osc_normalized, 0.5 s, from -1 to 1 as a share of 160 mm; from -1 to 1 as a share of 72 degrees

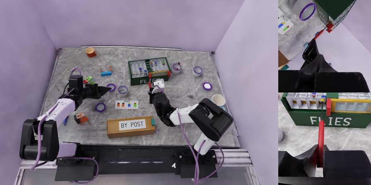R 353 -85 99, 95 20 -25, 21 -98 0, 12. L 332 159 161, 59 -59 -55, 71 6 70, 0. Camera -164 16 965, 51 -3 -86, -1 -100 2

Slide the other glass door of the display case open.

[0.019, 0.010, 0.006, 0.001, 0.000, -0.002, 1.00, 0.000, 0.000, 0.000, 0.000, 0.000, 0.000, 1.00]
